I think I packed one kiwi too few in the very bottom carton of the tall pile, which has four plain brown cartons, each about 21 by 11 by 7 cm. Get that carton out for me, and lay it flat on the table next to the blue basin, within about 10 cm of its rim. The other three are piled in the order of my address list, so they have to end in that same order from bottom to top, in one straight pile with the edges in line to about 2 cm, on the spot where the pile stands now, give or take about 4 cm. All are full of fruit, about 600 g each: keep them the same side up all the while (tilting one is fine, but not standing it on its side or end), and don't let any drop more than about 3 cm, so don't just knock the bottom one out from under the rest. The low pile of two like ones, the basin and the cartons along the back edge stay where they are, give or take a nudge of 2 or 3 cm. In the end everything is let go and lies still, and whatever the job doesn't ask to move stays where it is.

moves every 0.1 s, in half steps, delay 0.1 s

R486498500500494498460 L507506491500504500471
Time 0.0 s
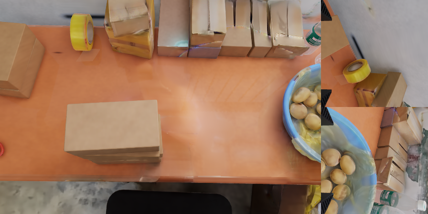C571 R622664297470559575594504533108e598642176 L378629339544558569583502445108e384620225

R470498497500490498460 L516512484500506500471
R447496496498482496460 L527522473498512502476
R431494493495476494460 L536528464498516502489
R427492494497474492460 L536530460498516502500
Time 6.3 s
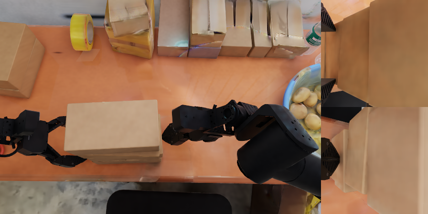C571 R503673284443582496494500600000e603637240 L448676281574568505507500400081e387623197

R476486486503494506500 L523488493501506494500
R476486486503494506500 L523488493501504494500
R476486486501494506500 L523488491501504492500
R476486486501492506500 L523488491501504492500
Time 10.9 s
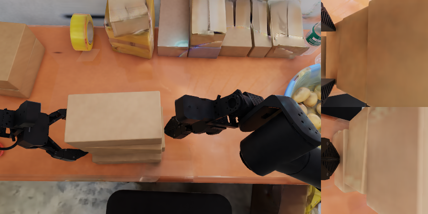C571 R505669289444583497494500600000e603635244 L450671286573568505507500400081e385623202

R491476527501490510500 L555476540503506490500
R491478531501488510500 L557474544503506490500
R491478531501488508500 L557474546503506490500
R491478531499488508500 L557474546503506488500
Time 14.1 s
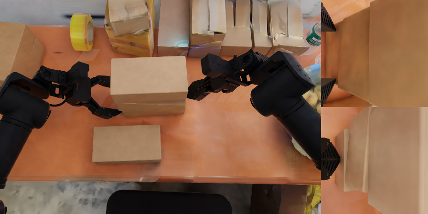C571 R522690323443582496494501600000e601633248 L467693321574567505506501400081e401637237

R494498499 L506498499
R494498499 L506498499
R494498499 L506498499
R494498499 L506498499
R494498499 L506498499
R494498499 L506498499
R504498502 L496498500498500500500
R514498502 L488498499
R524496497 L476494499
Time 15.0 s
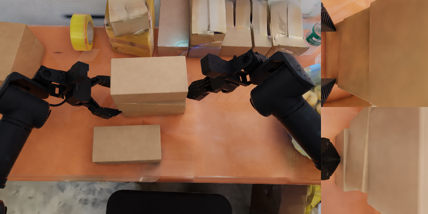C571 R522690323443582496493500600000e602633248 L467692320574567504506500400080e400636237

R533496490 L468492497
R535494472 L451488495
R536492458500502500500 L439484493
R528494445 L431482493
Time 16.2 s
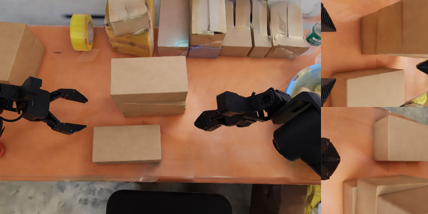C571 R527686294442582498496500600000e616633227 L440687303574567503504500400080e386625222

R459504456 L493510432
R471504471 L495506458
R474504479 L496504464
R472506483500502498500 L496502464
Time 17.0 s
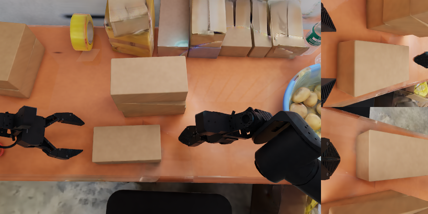C571 R516687286443582498496500600000e611637226 L439689288574567503504500400080e383620209

R485500490 L498504480
R489502493 L498502484
R491502495 L499500488
R492502497 L497500490
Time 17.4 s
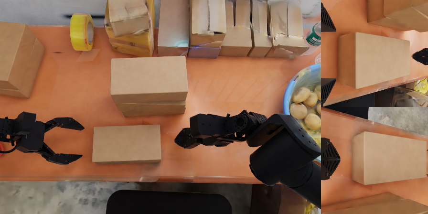C571 R512687284443582498496500600000e610639226 L439690284574567502503500400080e383619206

R492500497 L497500490
R494500497 L499502490
R494502497 L499502492
L498500496
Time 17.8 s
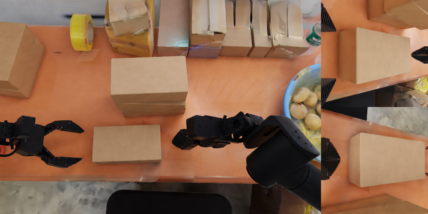C571 R511687283443582498496500600000e609639227 L439690282574567502503500400080e383619204

hold
hold
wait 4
R490504501 L512504501
R478508500 L522510502
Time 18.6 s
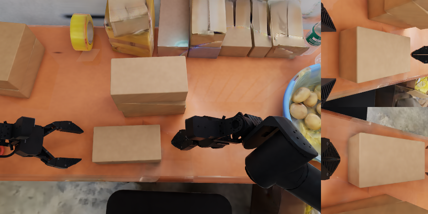C571 R510688283443582498497500600000e608640227 L439690282574567502503500400080e383619204

R470512499 L530512501
R468514499 L532512503
R472512499 L530510501
R474508499 L528506501
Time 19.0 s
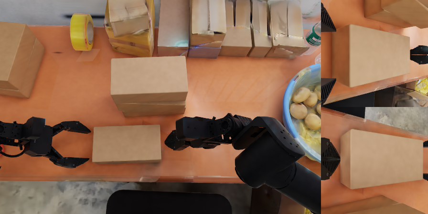C571 R504690283443582498496500600000e604642229 L445692282574567503503500400080e383620205

R475500495500500502500 L524500499
R475492489498498504500 L520496498502502496500
R476486486499496506500 L518492496
R474482487501494506500 L518486496
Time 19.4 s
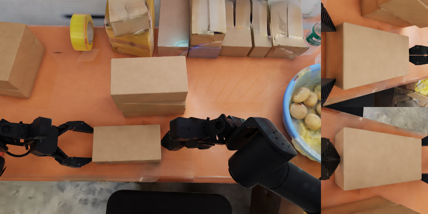C571 R502691283443582498498500600000e601643230 L447693282574567503504500400080e384621205

R476472486501494506500 L518476496
R476462486501494506500 L516466496
R477458490501494506500 L516460498501502494500
R479458490501494506500 L516460498501502494500
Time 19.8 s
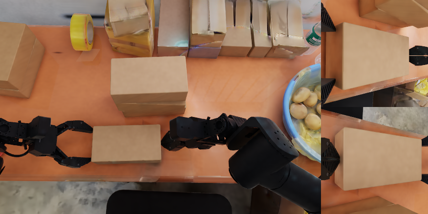C571 R502688283443582498497501600000e601643231 L448690282574568503504500400080e383620204

R479468490501494506500 L516472498
R479478490503494506500 L516484496
R479484488501494506500 L516488496
R479486488501494506500 L516488496
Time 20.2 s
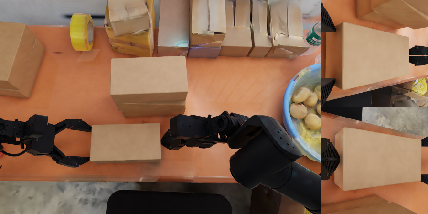C571 R502685283443582498497501600000e601642232 L447687282574567503504500400080e383619204

R479486488501496506500 L516488496
R479486488501496506500 L516488496
R479486488501494506500 L516488496
R479486490501494506500 L516488496
R479486490501494506500 L516488496
R491486487501494506500 L528486497
R500484486501494506500 L540486496
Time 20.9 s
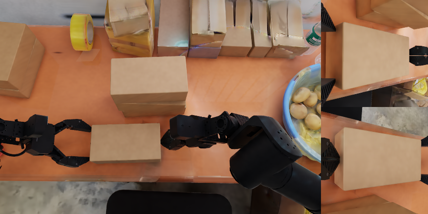C571 R502685283443582498497500600000e603642231 L448687282574567503504500400080e383619204

R514486484499494506500 L555486492501504494500
R524486483499494506500 L563486491502504496500
R534486482499496506500 L573484490500504496500
R540484482499496506500 L581484489499504494500
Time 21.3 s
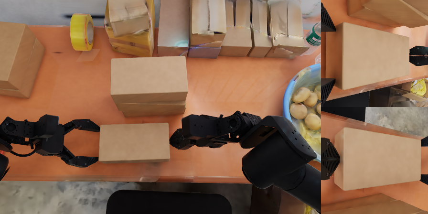C571 R511684283443582498497500600000e609639227 L457687282573568503504500400080e383620205

R544486479498494504500 L585484487501504494500
R544486479501494506500 L585484487501504494500
R544488479501496506500 L585482487501504494500
R544488479499496506500 L585482489501506494500
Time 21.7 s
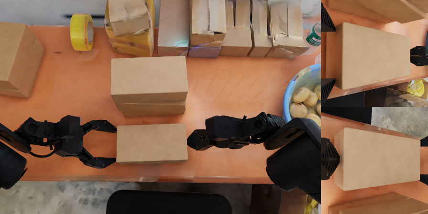C571 R523684282443582499497500600000e616635220 L468687281573568503504500400080e384622207

R544488479499498506500 L585482489501508492500
R544490477499500506500 L586482491501508492500
R546492475499500506500 L586484491499508494500
R546490475499502506500 L587484491501510494500
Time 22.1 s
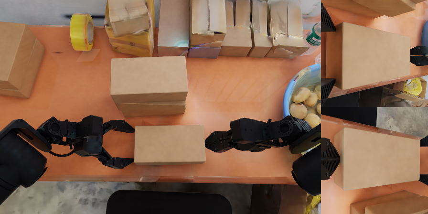C571 R537683281443582500499499600000e625627210 L483687281573568501502500400080e388629212

R546492475496504504500 L588482493501512492500
R543492473496504504500 L586482491499512492500
R544492475499502506500 L586482491499512494500
R544492475499502506500 L586484491499512494500
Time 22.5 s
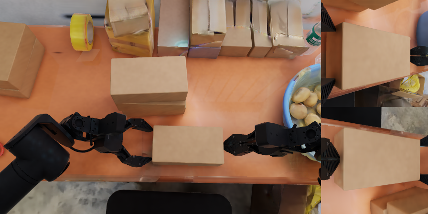C571 R550683278443582503504499600000e630620201 L496687282573568497496499400081e395636219

R546494477499504506500 L587482491501512492500
R544494475499504506500 L587486489501510492500
R544496477499502506500 L585490485499510494500
R542498479499500508500 L583492485499508494500
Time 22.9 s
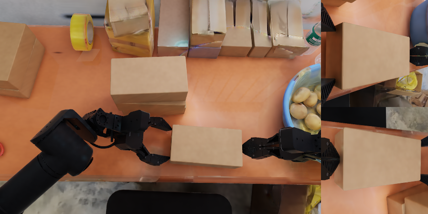C571 R562683277444583505508499600000e632615193 L508687282574568495492500400081e403642225

R535500484499498508500 L575494486499506494500
R527502487499498506500 L567496485499506494500
R513500489501498506500 L555494486499506494500
R505500489501498506500 L545494485499504494500
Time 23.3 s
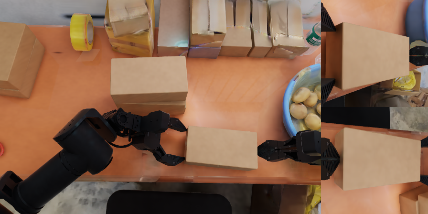C571 R574685275443582506510500599000e631614187 L520688282574567493490500400081e410647229

R491504491499496506500 L533500486499504494500
R483510494501496506500 L523506487499504494500
R481510494501496506500 L515508488
R483508494501496506500 L515506488
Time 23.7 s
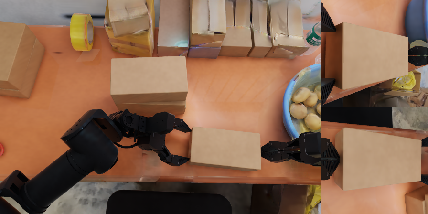C571 R576689275443582506510500599000e630614186 L522691282574567493490500400081e412648230

R483502496 L515502488
R486498498500498504500 L511498491500502498500
R490496499 L509496493
R494498501500500502500 L507496493
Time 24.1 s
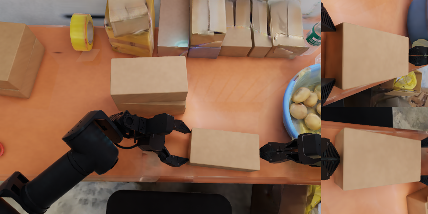C571 R576690275443582506510500600000e630615187 L522693281574567493490500400081e412648229

R496500500 L506496495500502498500
R498500502500500500500 L504500498
L504500496
L504498496
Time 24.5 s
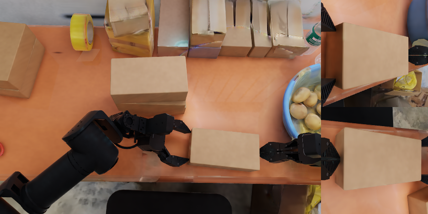C571 R576690275443582506510500599000e630615187 L522693282574567493490500401081e412648229

R496498498 L504498496
R496498498 L504498496
L504498496
L504498496
L504498496
L504498496
R506496499 L496496498
R514494498 L488492499
R514482502 L476494501500500502500
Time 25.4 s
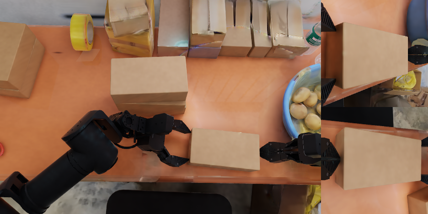C571 R576689275443582506509500600000e630614187 L521692281575566492489500401080e411647229

R512476503 L464500502
R511458509 L446500502500496500500
R511446511500498500500 L430500504500494500500
R497450526500496500500 L424502506498494502500
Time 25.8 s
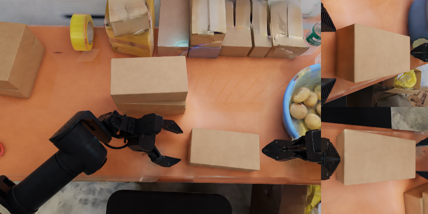C571 R578683276443582505510501600000e631613187 L513691281575566493490500400080e406645226

R482460538500496498500 L426500506
R469472544 L426500506500496502500
R461482546502496500500 L422502506500494502500
R457492545502494500500 L424502504
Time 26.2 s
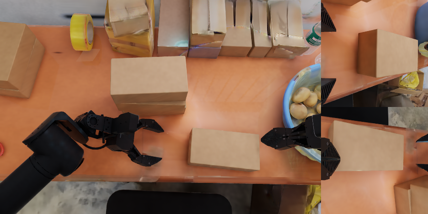C571 R572676284443582504507500600000e634611198 L497690282575566495493500400080e397638220

R459496545 L422504506500494502500
R459498545500496500500 L422502504500494502500
R459498547500494500500 L422502504500494502500
R457500549 L422504506
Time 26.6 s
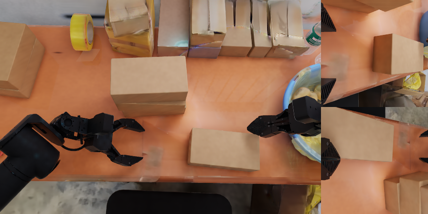C571 R564676292443582502504500600000e635611209 L484690282575566497496501400080e390631216

R455500549502496500500 L422504506498496502500
R453502547 L423504516498494502500
R453504547500498502500 L426502522498494502500
R453508547500496502500 L433502535500494502500
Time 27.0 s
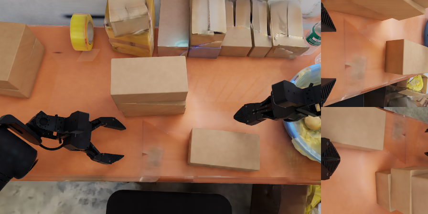C571 R554677302443582500501500600000e628621221 L468690285575566499499500400080e386626213

R455510547 L441502549
R457514545500496500500 L456500561500494502500
R456516543 L469500570500494500500
R456518543500496500500 L484502572500496500500
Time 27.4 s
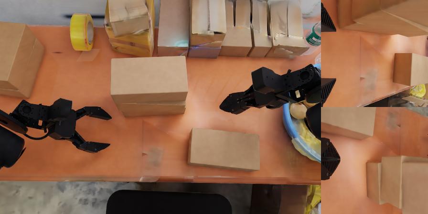C571 R546679310443582499499500600000e621626230 L459690294575567501501500400080e387626217

R458522543 L490502576500496502500
R477514527 L497500547
R480512520 L496500541500496500500
R479516524500498500500 L497504543
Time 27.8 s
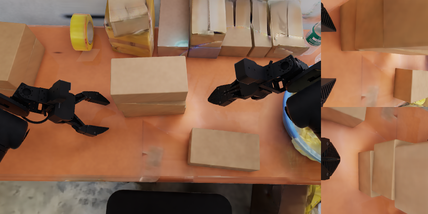C571 R539683317443582499497500600000e613630238 L458690307575567503503500400080e391631226

R474516523 L497502547
R488510515 L497500528
R489508513 L498500522500498502500
R489510513498498500500 L498502522
